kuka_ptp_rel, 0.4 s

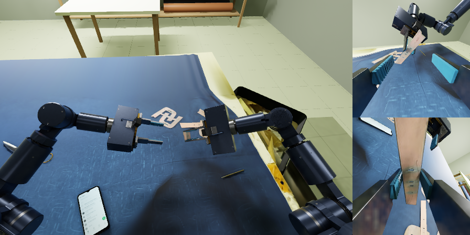R joints 134 -93 66 65 -112 72 -98, 517 -47 132, 11 88 -46, 82 18 54, 28. L joints -113 -85 120 -95 -78 67 58, 506 57 164, 1 -97 -26, -100 -1 0, 71. Torso joints 514. Base. Head 0 49. Camera 151 0 652, 66 0 -75, 0 -100 1

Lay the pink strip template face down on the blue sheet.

R: PTP_REL {A1 2.49, A2 1.99, A3 -5.79, A4 3.47, A5 -6.60, A6 1.26, A7 -3.17}
R: GRIP(20.9)
L: PTP_REL {A1 -1.58, A2 0.54, A3 -0.06, A4 -2.63, A5 0.04, A6 0.75, A7 -3.97}
L: GRIP(70.3)
